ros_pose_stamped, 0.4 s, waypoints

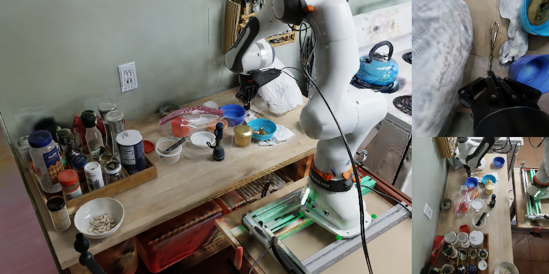R 558 -115 20, -3 0 -100, -24 97 0, 5. Camera -549 781 915, 68 -42 -60, -53 -85 0
pose: {position: {x: 0.5578, y: -0.1150, z: 0.0201}, orientation: {x: 0.119, y: -0.993, z: 0.000, w: 0.014}}
gripper: {position: 0.0046}

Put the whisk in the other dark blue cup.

pose: {position: {x: 0.5695, y: -0.0637, z: 0.1111}, orientation: {x: 0.117, y: -0.987, z: -0.053, w: -0.100}}
gripper: {position: 0.0000}
